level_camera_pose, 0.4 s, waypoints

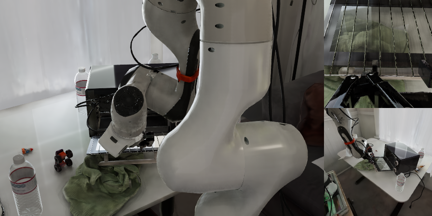R -96 674 936, -6 80 59, 99 0 11, 62. Camera 767, 0 49 87, 100 0 0
R476669484494580559599500511062

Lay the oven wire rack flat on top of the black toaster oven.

R476670485493578562599500511062
